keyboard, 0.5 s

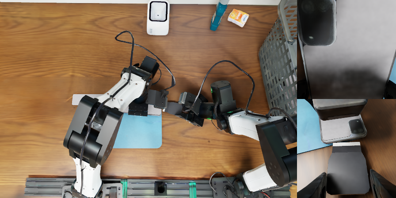R 114 887 246, -76 60 23, 27 -2 96, 46. L -34 904 271, 0 100 -2, -9 -2 -100, 76. Camera 919, 0 95 31, 100 0 0

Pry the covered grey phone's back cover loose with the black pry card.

R> a11 r3 s3 q2 j1 x13 L> x13
